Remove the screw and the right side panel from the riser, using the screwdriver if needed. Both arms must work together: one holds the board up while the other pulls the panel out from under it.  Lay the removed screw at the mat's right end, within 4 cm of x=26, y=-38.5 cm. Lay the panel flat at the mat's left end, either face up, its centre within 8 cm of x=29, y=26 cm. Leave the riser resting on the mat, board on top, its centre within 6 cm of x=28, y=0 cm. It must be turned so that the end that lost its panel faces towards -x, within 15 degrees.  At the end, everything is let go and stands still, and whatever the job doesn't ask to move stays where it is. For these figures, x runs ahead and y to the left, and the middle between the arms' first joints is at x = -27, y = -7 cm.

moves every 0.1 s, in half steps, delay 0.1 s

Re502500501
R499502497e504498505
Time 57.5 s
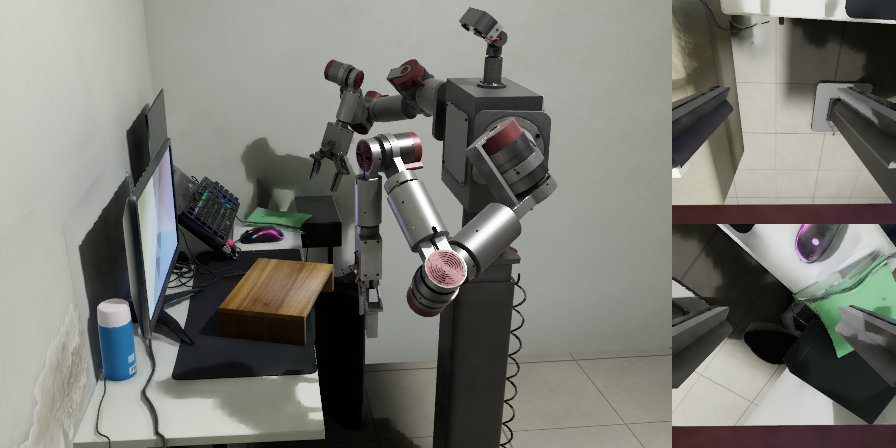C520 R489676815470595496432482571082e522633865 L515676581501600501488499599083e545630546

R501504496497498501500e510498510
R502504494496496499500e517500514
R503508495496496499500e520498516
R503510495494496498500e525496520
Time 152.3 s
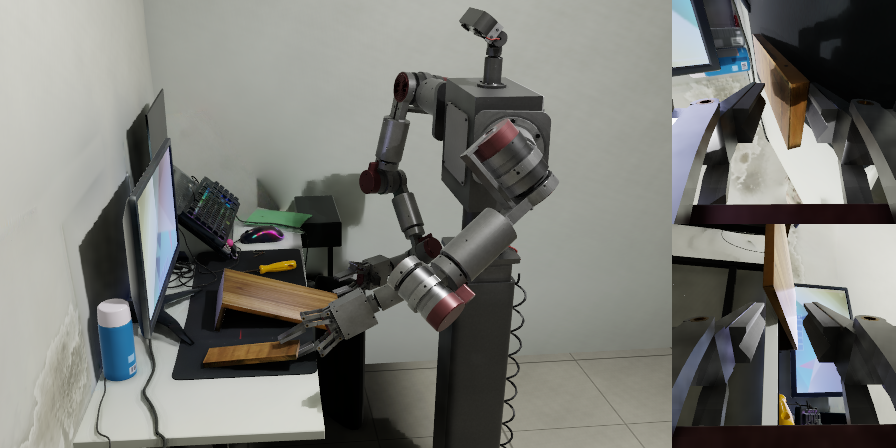C520 R499714717433491426512401502034e545669814 L472705615411541480542591497033e535646576

L526502498
L526500498499502502500
L527496499
L530496499501502503500
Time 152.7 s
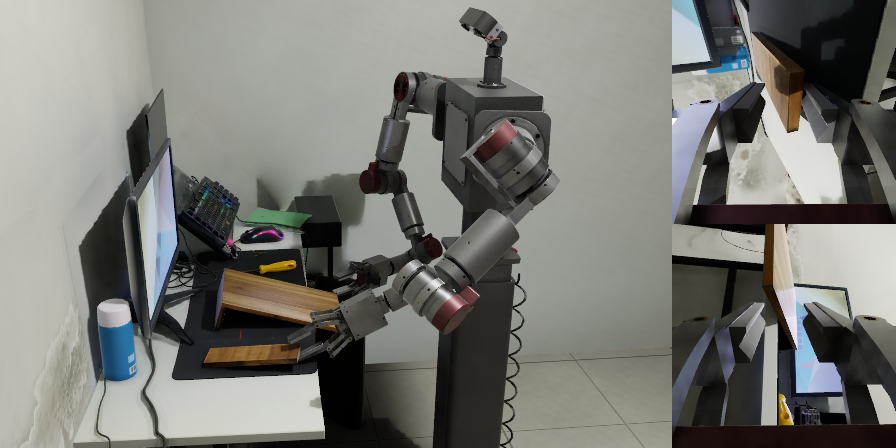C520 R499714717433491426512401502034e545669814 L478704614410540481541591497033e538648575

L530496499
L521498497
L514492500501506506500
L513484499502508508500
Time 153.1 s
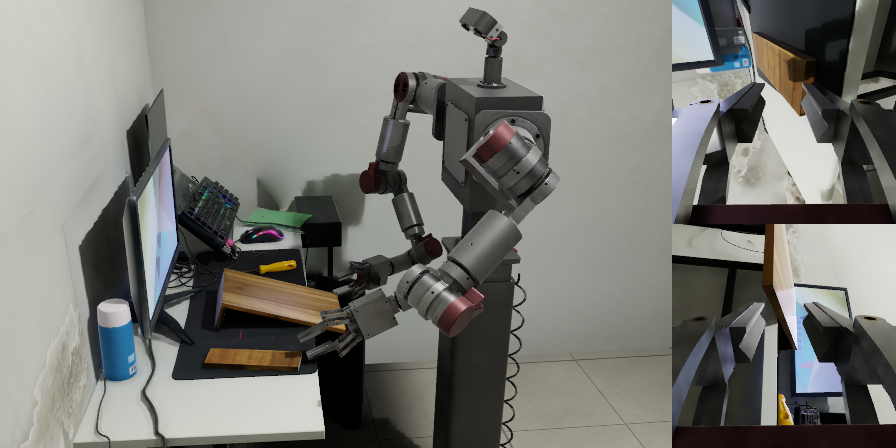C520 R499714717433491426512401501034e545669814 L482703615409538483539592497033e540649574

L514484497502506508500
L513486499502506508500
L513488499500506507500e518506484
L511488498501506506500e518506484
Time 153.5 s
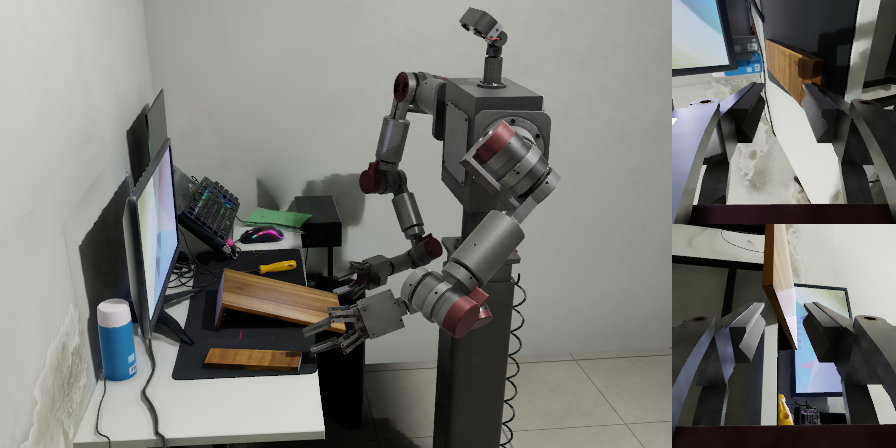C520 R499714717433491426512401501034e545669814 L485699615406532488532595496033e542650572

L508494498
L505494496499502504500
L506490499499504504500
L507490500499504504500
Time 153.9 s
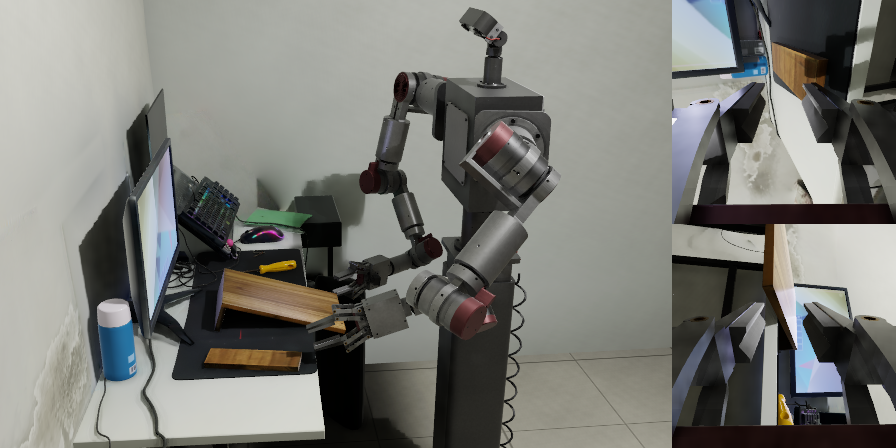C520 R499714717433491426512401501034e545669814 L486697615405529491529595495033e543650570

L504490498501504506500
L504492501
L506494499501502503500
L504494501499502504500e515504488
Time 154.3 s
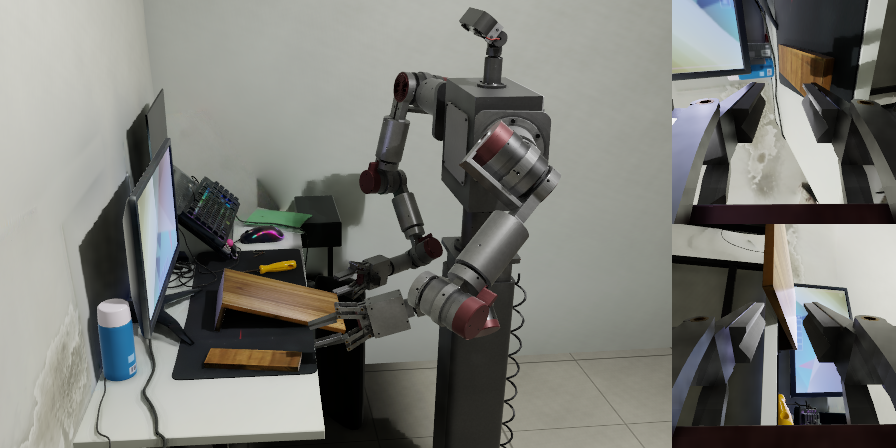C520 R499714717433491426512401501034e545669814 L487696615404526493527596496033e544650568

L503496499e516504487
L504498498502502501500
L504496498501504503500
L503494499
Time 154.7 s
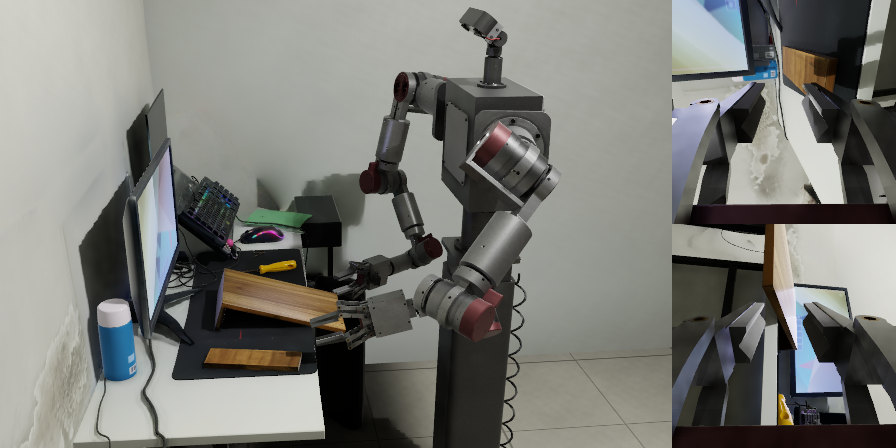C520 R499714717433491426512401501034e545669814 L487694615403524495524597495033e546651567

L503496499
L503498499501502503500
L503496499
L503496499
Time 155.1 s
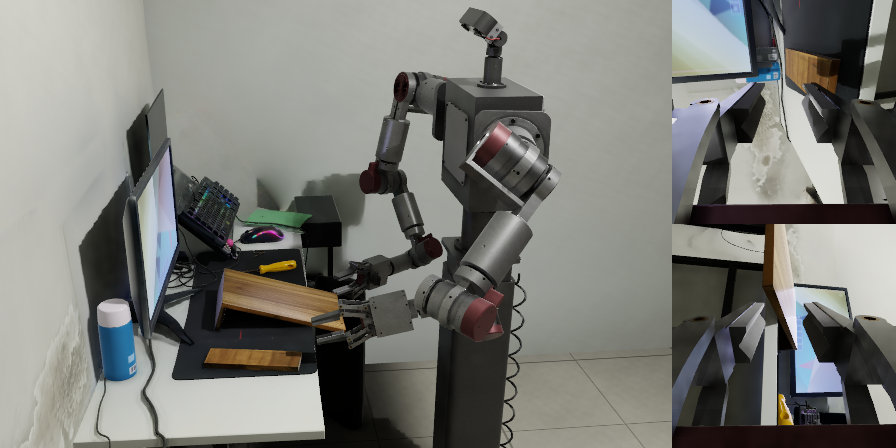C520 R499714717433491426512401501034e545669814 L488693614403523496523597495033e547650566

L503496499502502501500
L503496499
L503496499501502503500
L503496499e513504492
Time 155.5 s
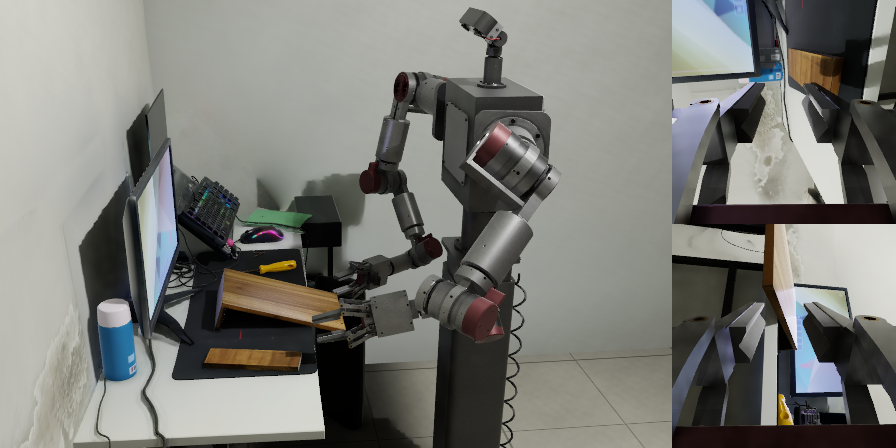C520 R499714717433491426512401501034e545669814 L488692615402522497522598496033e547650565

Le513504492
hold
hold
hold
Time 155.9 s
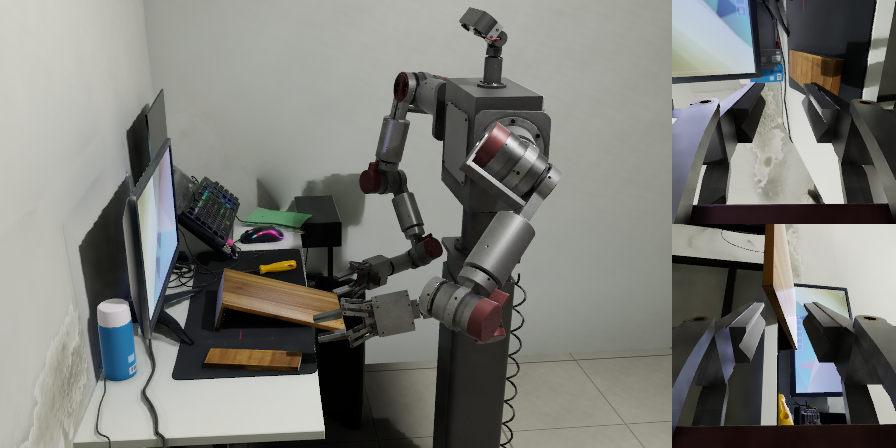C520 R499714717433491426512401501034e545669814 L489692614402521498521598496033e548651564

hold
R508504491501498496466
R517508485501498491466
R523510484501498488478
R523510484500496490500
